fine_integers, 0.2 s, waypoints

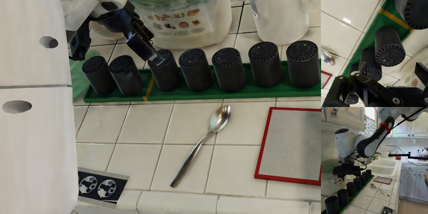R 674 188 112, 17 -29 -94, 86 50 0, 88. Camera 0 -202 708, 60 39 -70, 24 -92 -31
67375,18825,11190,14125,24554,-2484,8800

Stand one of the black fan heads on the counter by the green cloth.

67753,18913,7852,14132,24546,-2467,8800
